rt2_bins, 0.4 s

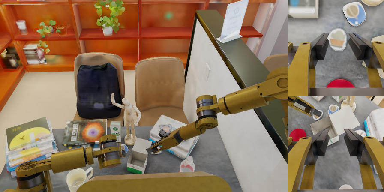R 515 -64 157, 36 45 -82, 71 -70 -7, 31. L 551 123 41, 42 3 -91, 7 -100 0, 42. Camera -111 15 1014, 76 -4 -65, -5 -100 1

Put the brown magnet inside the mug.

0 128 128 128 128 128 128 165 128 128 128 128 128 128 69
